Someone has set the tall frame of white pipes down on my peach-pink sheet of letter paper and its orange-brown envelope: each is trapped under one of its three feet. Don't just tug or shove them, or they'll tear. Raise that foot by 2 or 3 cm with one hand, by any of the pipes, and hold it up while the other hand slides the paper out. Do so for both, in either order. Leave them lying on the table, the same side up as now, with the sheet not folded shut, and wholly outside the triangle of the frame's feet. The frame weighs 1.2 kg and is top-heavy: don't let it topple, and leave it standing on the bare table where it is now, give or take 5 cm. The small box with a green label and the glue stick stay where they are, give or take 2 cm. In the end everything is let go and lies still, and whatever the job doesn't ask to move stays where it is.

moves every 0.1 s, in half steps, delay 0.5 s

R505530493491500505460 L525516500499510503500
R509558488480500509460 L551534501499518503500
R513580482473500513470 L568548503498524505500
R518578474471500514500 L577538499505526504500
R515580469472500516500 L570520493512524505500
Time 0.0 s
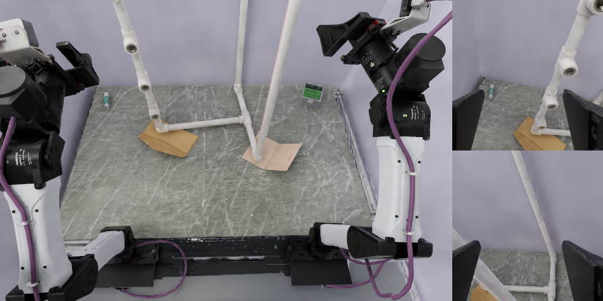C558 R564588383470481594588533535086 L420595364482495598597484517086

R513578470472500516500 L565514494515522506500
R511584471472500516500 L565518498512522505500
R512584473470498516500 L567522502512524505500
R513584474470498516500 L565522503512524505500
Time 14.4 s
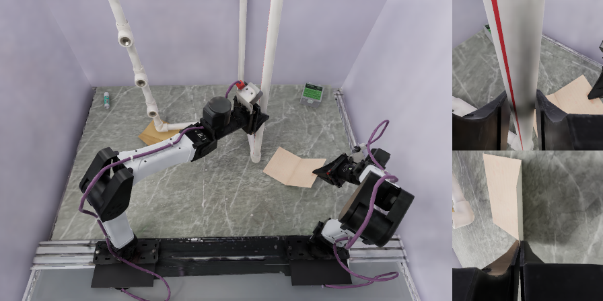C558 R588716360461566564558572461001 L538660382580510559559491420025

R493502492 L502492503
R498502497 L500492504
L500492504
L502492503
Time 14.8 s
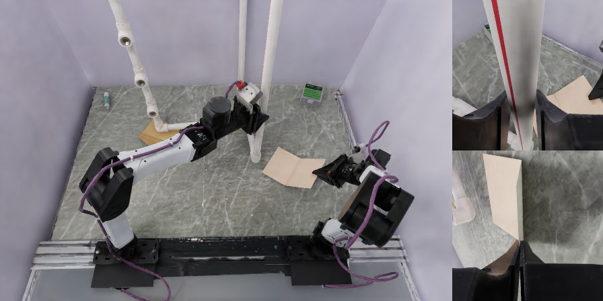C558 R587715359459565564558573463001 L538660382581510558559491420025

L501490502
R500504500500500500534 L503500498
R500506500500500500534 L505510493506498499490
R505498493500500500527 L508520489507498501490
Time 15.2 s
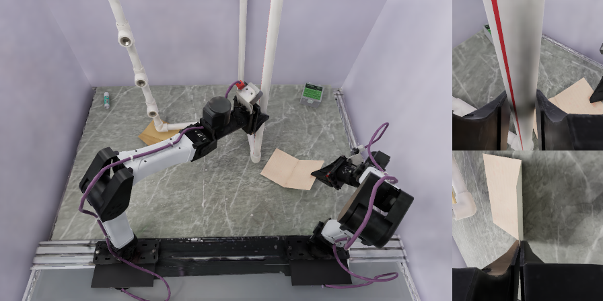C558 R586715358457564564557574464001 L538660382581510558559491420025

R511490487 L510528485509498504490
R517480481 L511534483507498508490
R519474480 L511538483505498509490
R516468484 L512536484503498510490
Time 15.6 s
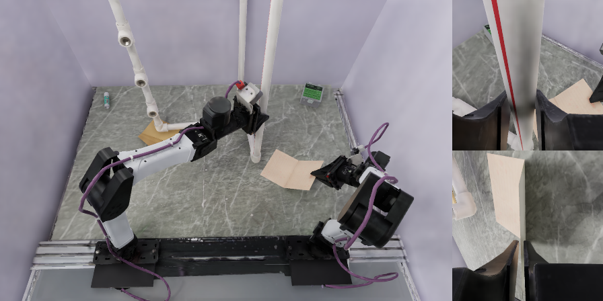C558 R586715358457564564557574464019 L538660382581509558559491420025

R517466490 L509536488503496510490
R515466494505496497500 L509534488503496510490
R513472499505496497500 L509532491501496511490
R512474500 L509534491501496511490
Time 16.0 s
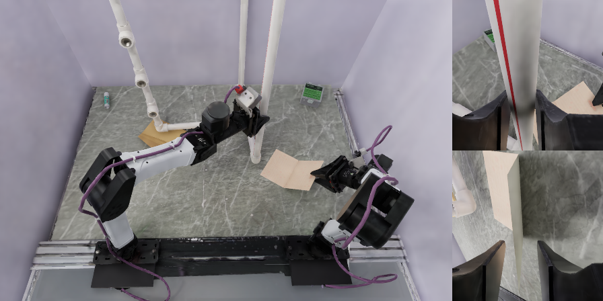C558 R587716355457564564555574462034 L538661381581505558558493419025

R513474499 L508534493501496511490
R516472500 L509536491501496511490
R518472499 L509536491501496511490
R514476504504498495500 L508534493501496511490
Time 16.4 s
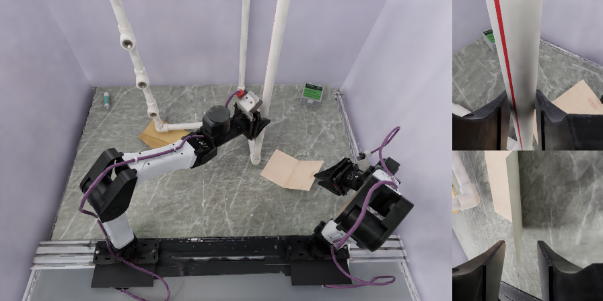C558 R589713352457564563555574462034 L539662379581504558558495419025

R510478506 L508534493501496511490
R509482509 L507532496501496511490
R510482510 L507532496501496511490
R511482512 L507532496501496511490
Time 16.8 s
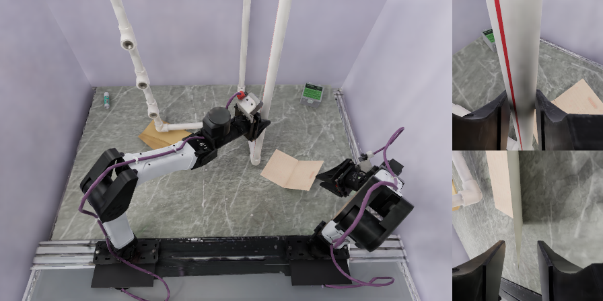C558 R590712350457564563555575462034 L539663379582504558558496419025

R511482512 L507532496500496512490
R510486510 L505530497499496510490
R506492506 L503528501499494510490
L499528507499494510490
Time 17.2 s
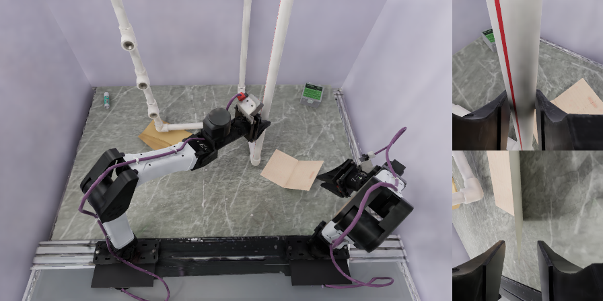C558 R590711349456564563555574462034 L539663378582504558558496418025

L496526509499494510490
L493526513498496508490
L493524513498496508490
L492522511498496508490
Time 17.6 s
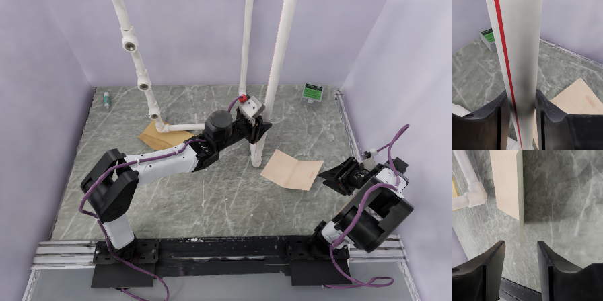C558 R591709351457564564557574464034 L540663377582504558558497418025

L492522511498496508490
L496524514498496508490
L500526516497494506490
L505528518497494506490
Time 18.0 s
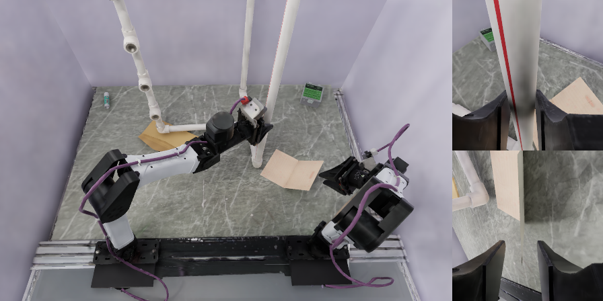C558 R591709351457564564557574464034 L541664376581504558558497419025

L506526519497494506490
L504526520496494505490
L503528519496494505490
L499532514494494506490
L498534513494494506490
L497536511492494507490
L497534511492496507490
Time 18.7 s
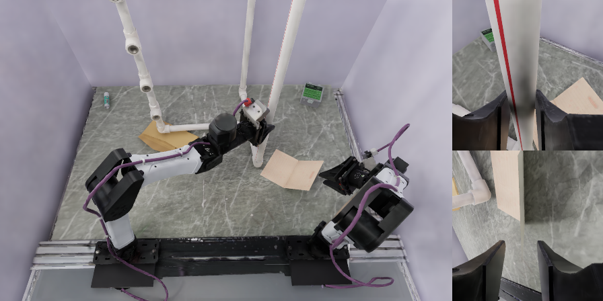C558 R591709351457564564557574464034 L543665377581504559559499419025

L496534509492496507490
L496534509491496509490
L495534507491496509490
L495536507491496509490
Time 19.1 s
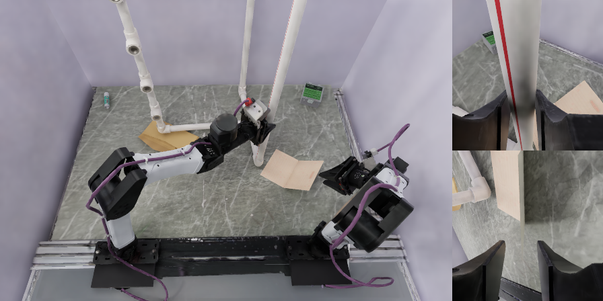C558 R591709351457564564557574464034 L543665378581502559559499419025

L495534507491496509490
L495534507491496509490
L495534507491496509490
L494534506491496509490
L493534504491498509490
L492532502492498507490
L492532502492498507490
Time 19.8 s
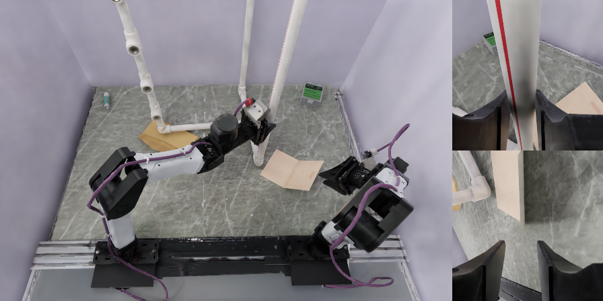C558 R591709351457564564557574464034 L544665378580502560560499420025

R494472510509496488536 L492532502492498507527
R487446518519492476536 L492532502492498507527
R488444520519492476526 L494530501492498507525
R487434521521492472500 L477502474
R489438522519496473500 L461468451504506491500
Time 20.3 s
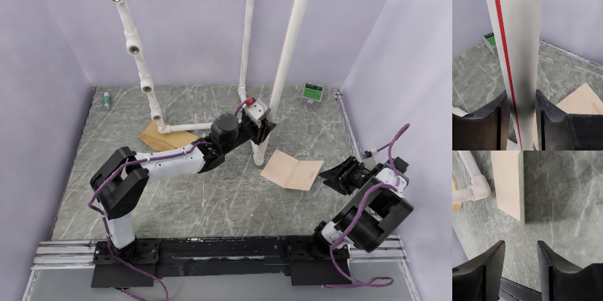C558 R591709351457564564557574464034 L544665379580502560560499420025

R491454517512498477500 L460450449508506486500
R490444519515498473500 L451420452511504478500
R494440522518498470500 L445408455510500472500
R495450519515498473500 L449420462507500471500
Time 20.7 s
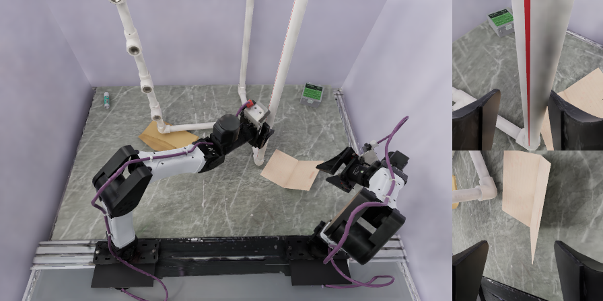C558 R590701353460561569566571475069 L541675381577513563563499422051

R487442518519496473500 L445430475497494465500
R483438519521494472500 L444438490489488460500
R484446516519496476500 L453446494488488461500
R476440514523492476500 L451446495487486459500
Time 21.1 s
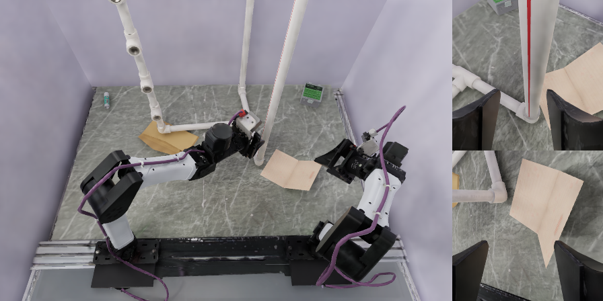C558 R586692356463558573575565487069 L533681374576519562563499423051

R472440511524492477500 L456446495485486456500
R471446509521492479500 L458448494486488458500
R464440509523490480500 L454448496486486458500
R458440507524488482500 L456450495486486458500
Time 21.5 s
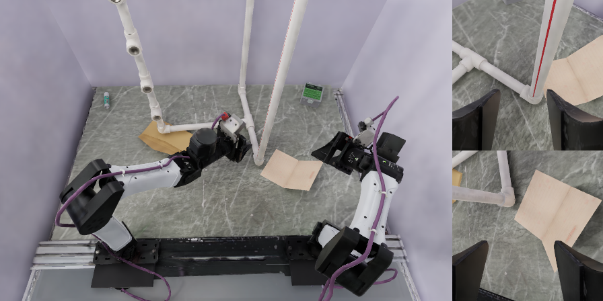C558 R582682358463554576583556500069 L522681372573520566568492427051

R456444504524488485500 L456456495485486460500
R451442502523486487500 L454460496483486461500
R448444501524486489500 L454464496481486462500
R445444501523486492500 L455470493482488464500
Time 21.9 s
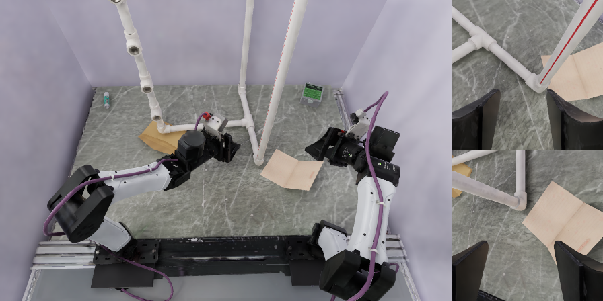C558 R574674358460548578587548515069 L513684372567522571574477437051

R442444498523486492500 L457474492482488464500
R443442500524486494500 L458476491481490465500
R441440501524486494500 L458476491481490465500
R442440502525486495500 L460476490481492465500
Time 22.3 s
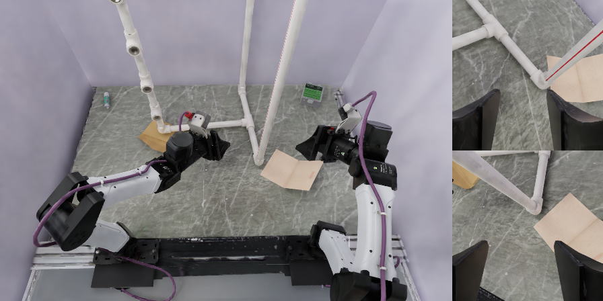C558 R564666356451543576586540532069 L503685373562523575577462449051

R440438503527488494500 L464478488481494465500
R438438504528488496500 L465480487481494465500
R437440510528490496500 L467482486481494465500
R435444518527492499500 L470482487483496466500
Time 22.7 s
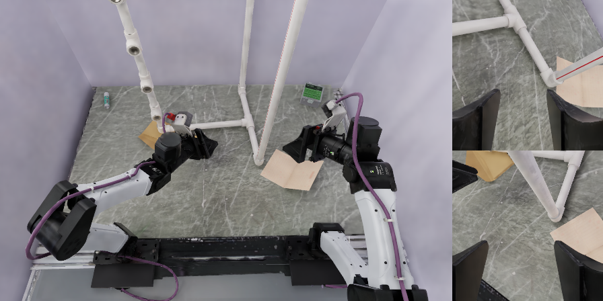C558 R552659353440538570580533550069 L492688374554528579579449465051

R431448524527492499500 L470482487483496466500
R451456527523500501500 L486476487489500472500
R449456535524502503500 L487476489489500472500
R443456541527504503500 L485476490489500472500
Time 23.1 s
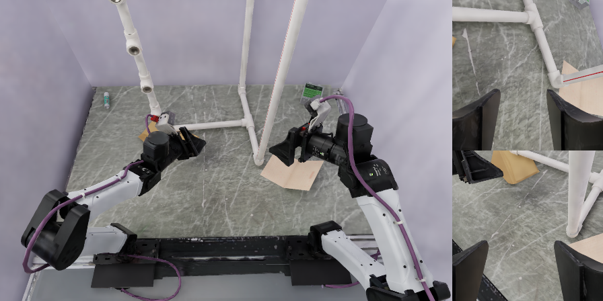C558 R540651348429533563570525566069 L482691375548534581576438481051

R425454542530500504500 L473480492487496468500
R439452538528502505500 L483478491492500473500
R440456549527506508500 L487480489492500473500
R440458556529510511500 L487480489490500474500
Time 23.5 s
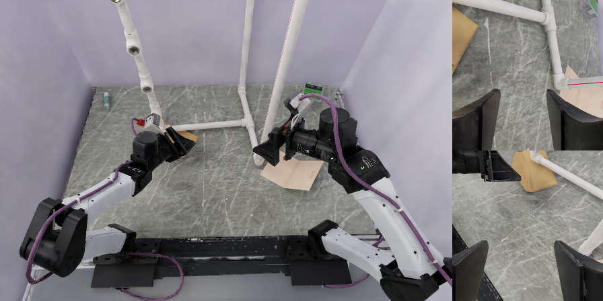C558 R528647347422530555562519576069 L474694375543540581572430496051

R427460561530510513500 L476482493488498470500
R438464553525510511500 L484478493493500474500
R443466562524514514500 L485478494493500474500
R443462566526516518500 L487480493490500474500
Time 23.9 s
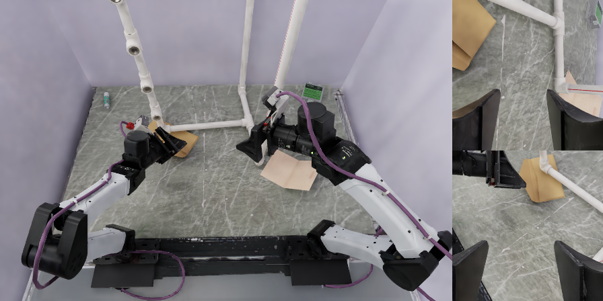C558 R517646349419529551556514581069 L466697375540545580566425509051

R432464572527516519500 L475484496487498473500
R444468561523516517500 L486480499491500475500
R446468564521518518500 L488480500491500475500
R447464569523520521500 L489476504493500474500
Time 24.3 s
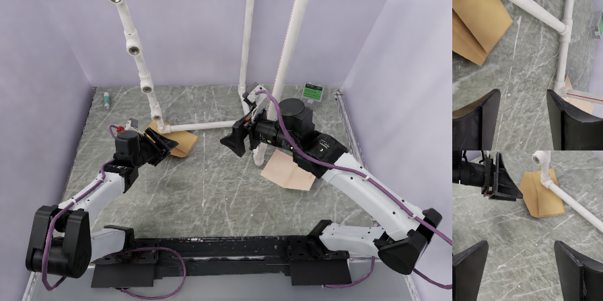C558 R506646354418525551554509583069 L459699375538550578559422521051

R437464576524520523500 L475474509492496473500
R449468565522518520500 L483468514496498477500
R448472563521518521500 L486474519496500477500
R448468563522520522500 L486482524498500476500
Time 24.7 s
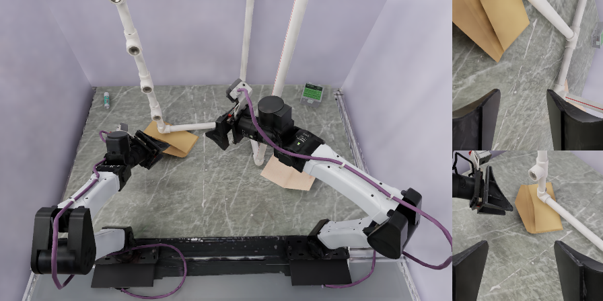C558 R496649361418521553555506583069 L452703374536556575551421534051

R439466571523520524500 L474492528495498475500
R452470561521518521500 L482486526500500479500
R453480560518518520500 L492486532506504483500
R453480560520518519500 L499486539510506485500
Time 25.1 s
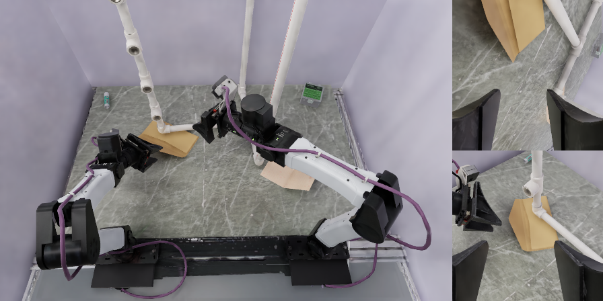C558 R487652369419516557558504582069 L445707373534561571542422547051

R443482566521518521500 L497496548510504485500
R455484555517516518500 L496486550517504489500
R459494555515516519500 L499484556522504490500
R459494555515516519500 L500484562526506493500
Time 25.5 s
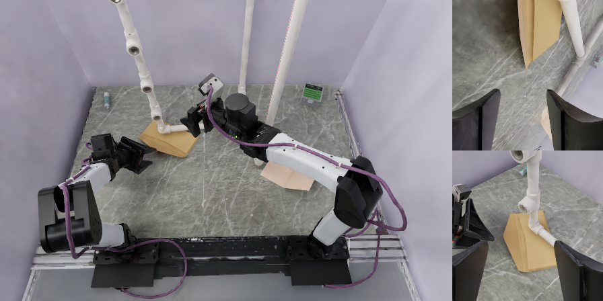C558 R477655377420510560560502580069 L439713374534566566533425558051

R452496561518516520500 L501492568526506493500
R462496551514516517500 L501484564526506493500
R464506547513514516500 L503466555528506493500
R466508546513514516500 L505446550529506495500
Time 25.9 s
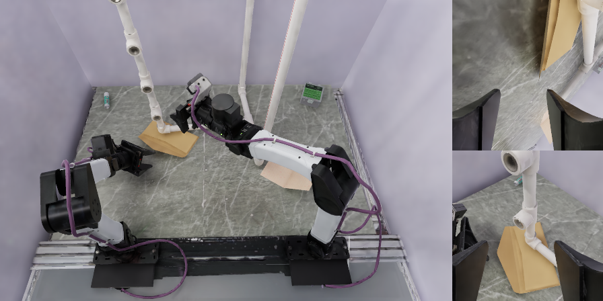C558 R469660384422506562562501579069 L437721375536570562529429564051

R459508550514514517500 L507448542527506494500
R467508543511514517500 L509450536524506494500
R475512537510514513500 L509450536524506494500
R481502531510512513500 L509452534522508495500
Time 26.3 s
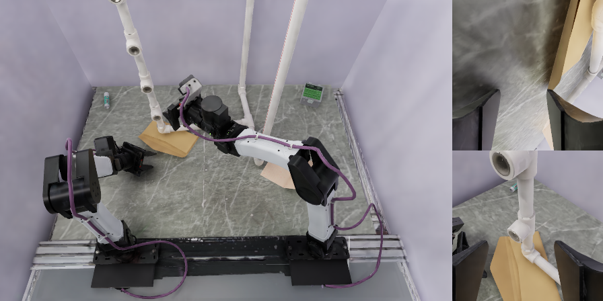C558 R461666391423503563563500577069 L436728378536570561528429565051

R484490529510512515500 L509456532520506496500
R488490527510512513500 L506466524516506496500
R490492524510512513500 L506478510510504497500
R494490522507512512500 L505488502
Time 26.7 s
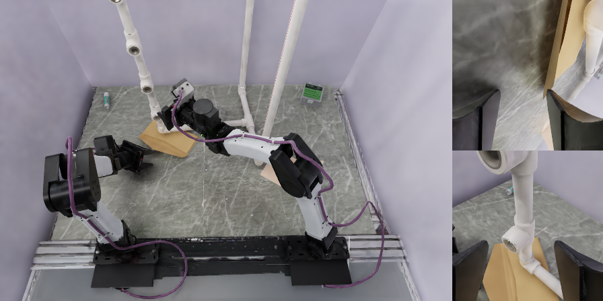C558 R455674397423500564564500577069 L436727380536569563528427563051

R496488521507512512500 L502494499
R497486520506512510500
R497484520507512512500
R497488520507512512500
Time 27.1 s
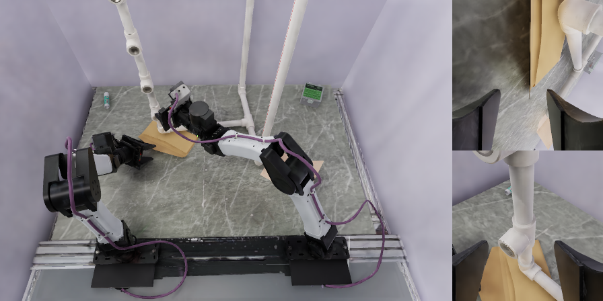C558 R451678400424499564564500576069 L436722384539562568527422556051

R499488519506512510500
R503484517506512510500
R505478513506512510500 L499504498
R507474512506512510500 L499504498
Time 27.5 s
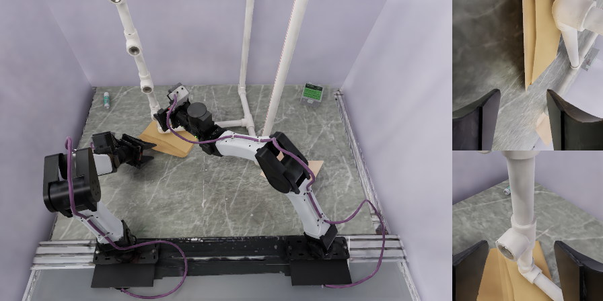C558 R450681401424498565565499576069 L437721384540561568527421555051

R507474512506512510500 L499504498
R507474512506512510500 L499504498
R506476510505510509500 L499504498
R504482507504508507500 L499504498
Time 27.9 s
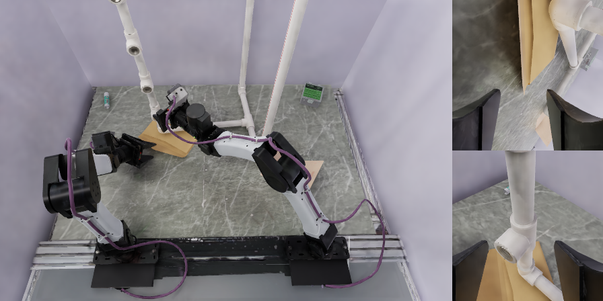C558 R449683402424498565565499576069 L437721384540561568527421554051

R500490504502504503500 L499504498
hold
hold
R499508498
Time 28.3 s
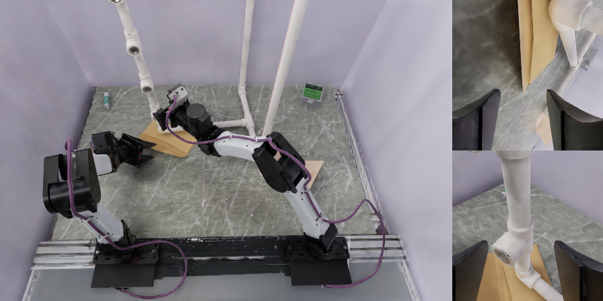C558 R449681403425495567567500575069 L437721384540561568527421554051

R499510498
R499508498
R499508498
R499506498
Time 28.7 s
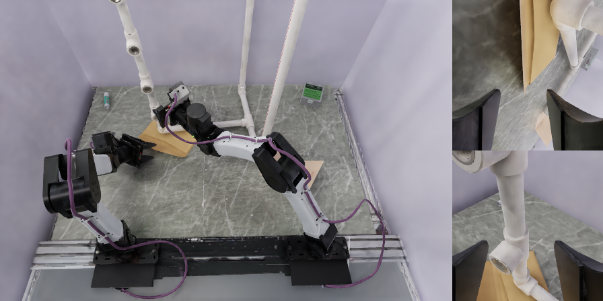C558 R450678404428492569569500573069 L437721384540561568527421555051

R499506498
R499506498
R499506498
R499506498
R499506498
R502506499
R502504499
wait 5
R490500506500500500492 L509510511500500500469
R479500512500500500492 L514518522500500500469
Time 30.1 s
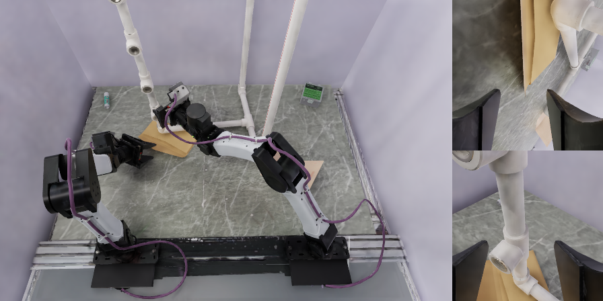C558 R449679404428492569569500572069 L437721384540561568527421555051

R469498519500500500493 L522524531500500500478
R466494521 L525524537
R474492515 L519512531
R477490513 L514506529505498502500
R477490513 L510502526507498501500
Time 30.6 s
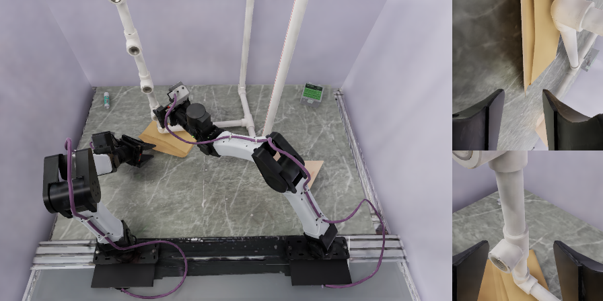C558 R449679404428493569569500572065 L436721384540562568527421555031

R476488514 L512504525
R483492510 L511504519
R486494508 L509504516
R486494508 L509502516
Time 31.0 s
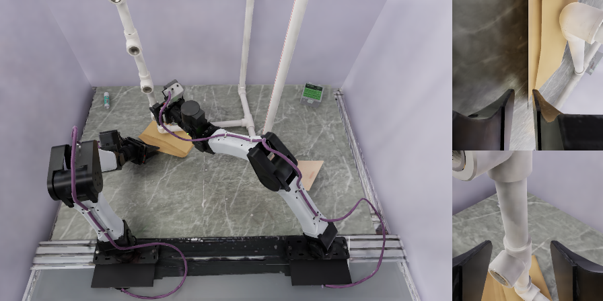C558 R445680407427493568569500573061 L439726388540563566527423557020

R483488511 L511504517
R482488512 L511506517
R484490509 L511504512
R490492506 L509500511
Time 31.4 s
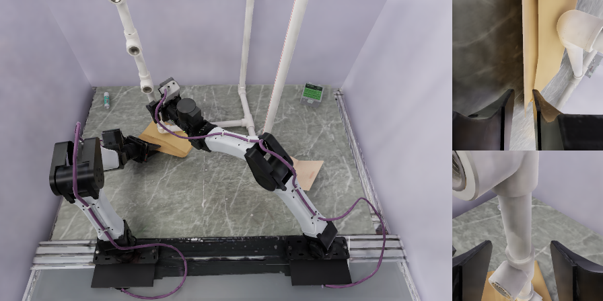C558 R442680409427493568568500573061 L440727390539563567527422557020

R494494501 L507498508
R496490500 L507498508
R497488502 L507498505
R497488502 L507500505
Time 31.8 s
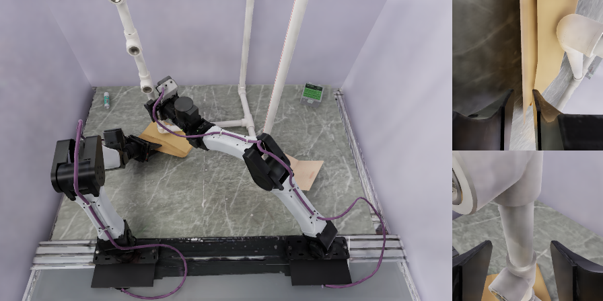C558 R440680410427493568568500573061 L440728392539563567527422557020

R498488501 L507500505
R498492501 L504500503
R501496502
hold
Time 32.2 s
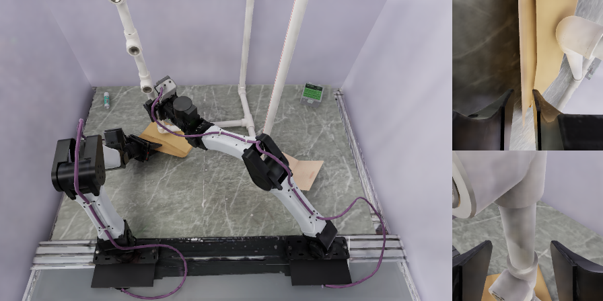C558 R439680411427494568568500573061 L440728392539562568527422556020

hold
hold
hold
R504500503500500500460
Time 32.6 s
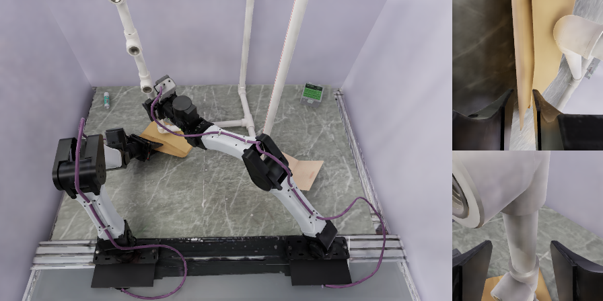C558 R439679410427493568568500573061 L441728393540561568527421555020

R505500504500500500460
R504500503500500500460
R501500502500500500475
R505488502499498503476
R508474502498498505476
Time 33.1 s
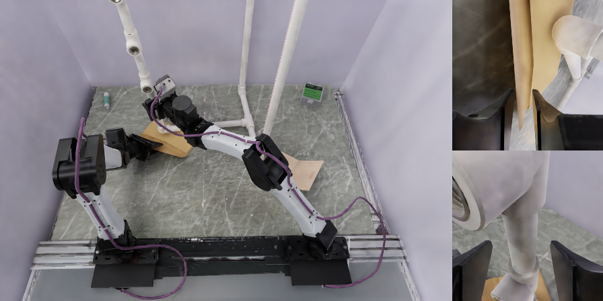C558 R439679411427493568568500573056 L441728393539561569527421555020

R513464502499498510490
R513454499498498513490
R515448498499498514490
R520442498497498515490
